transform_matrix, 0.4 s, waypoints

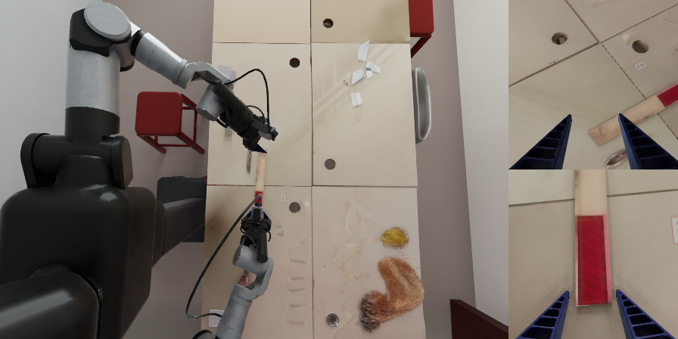R 353 45 19, 3 49 -87, 100 -7 0, 55. L 391 323 183, 63 -37 -68, -50 -87 0, 55. Camera 339 168 914, 0 8 -100, 100 2 0
right matrix: 0.062 0.998 0.032 0.353 0.868 -0.070 0.491 0.045 0.492 -0.003 -0.870 0.019; gripper: 0.055
left matrix: 0.592 -0.500 0.632 0.391 -0.340 -0.866 -0.367 0.323 0.731 0.002 -0.683 0.183; gripper: 0.055

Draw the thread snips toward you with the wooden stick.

right matrix: 0.048 0.998 0.046 0.355 0.776 -0.066 0.627 0.044 0.628 0.006 -0.778 0.092; gripper: 0.056
left matrix: 0.593 -0.500 0.631 0.391 -0.339 -0.866 -0.367 0.323 0.730 0.004 -0.683 0.183; gripper: 0.056
